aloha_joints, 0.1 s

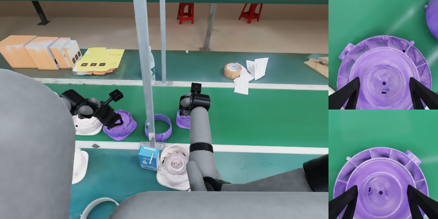R joints 12 -31 -7 -101 -24 61 12, 595 -71 56, 61 -10 -79, -17 -99 0, 64. L joints -36 57 -51 -85 37 26 -28, 542 274 56, 37 -37 -85, -70 -71 0, 64. Torso joints 646. Base. Camera 66 60 614, 69 0 -72, 0 -100 0
[-0.630, 0.987, -0.884, -1.490, 0.654, 0.447, -0.489, 0.71, 0.216, -0.539, -0.123, -1.762, -0.422, 1.072, 0.201, 0.71, 0.646, 0.000, 0.000, 0.000]

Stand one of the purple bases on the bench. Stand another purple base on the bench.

[-0.626, 0.981, -0.881, -1.486, 0.651, 0.447, -0.488, 0.26, 0.217, -0.541, -0.122, -1.760, -0.422, 1.069, 0.196, 0.25, 0.646, 0.000, 0.000, 0.000]
